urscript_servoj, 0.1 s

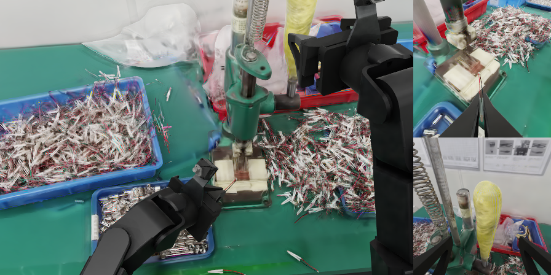R joints -37 4 5 -104 -14 4 67, 574 -145 381, 93 26 -26, 27 -96 0, 80. L joints 25 -12 -32 76 23 -26 -32, 507 -4 75, 53 -70 -49, -80 -60 0, 5. Camera 114 58 803, 58 -6 -81, -10 -99 0
servoj([-0.6541, 0.0672, 0.0834, -1.8199, -0.2513, 0.0708, 1.1626]) # right
rq_move(52) # right
servoj([0.4398, -0.2084, -0.5533, 1.3252, 0.4078, -0.4624, -0.5557]) # left
rq_move(243) # left

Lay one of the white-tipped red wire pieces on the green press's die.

servoj([0.4903, -0.1826, -0.5476, 1.2724, 0.4209, -0.4753, -0.5329]) # left
rq_move(255) # left
